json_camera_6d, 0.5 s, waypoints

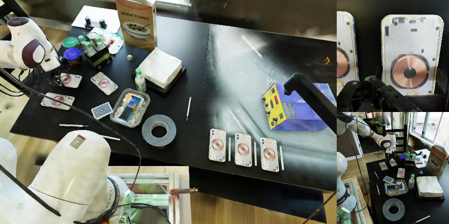R -534 -167 931, -3 44 90, 15 -89 44, 76. Camera 809, 4 -44 -90
{"arm": {"position": [-0.534, -0.167, 0.931], "rotation": [-0.988, -0.152, 0.036, 0.153, -0.885, 0.439], "gripper": 0.076}}

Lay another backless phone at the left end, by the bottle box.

{"arm": {"position": [-0.539, -0.163, 0.953], "rotation": [-0.984, -0.172, 0.052, 0.177, -0.878, 0.444], "gripper": 0.036}}
